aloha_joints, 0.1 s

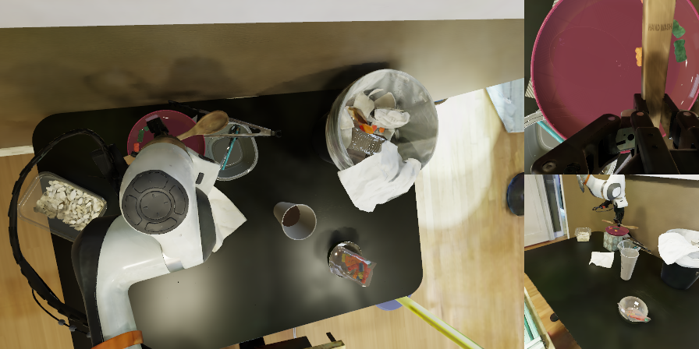R joints 20 54 -11 -68 12 137 77, 814 183 195, 27 7 -96, 90 32 28, 17. Camera 761 100 821, -6 -20 -98, -7 -98 21
[0.346, 0.942, -0.191, -1.184, 0.215, 2.389, 1.340, 0.19]

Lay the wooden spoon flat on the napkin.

[0.417, 0.672, -0.218, -1.642, 0.192, 2.516, 1.329, 0.00]
